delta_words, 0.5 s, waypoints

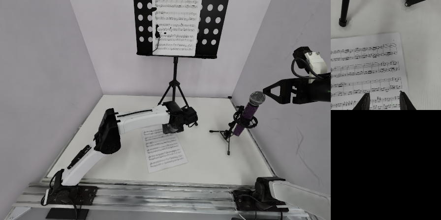R 367 222 364, -21 51 84, -97 0 -24, 84. L 34 551 485, -10 82 56, 99 0 17, 39. Camera 665, 1 65 76, 100 -1 0

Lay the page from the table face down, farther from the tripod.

R left 1 down 2 tipaway 0 open 1 L right 10 down 16 away 4 tipaway 0 close 1
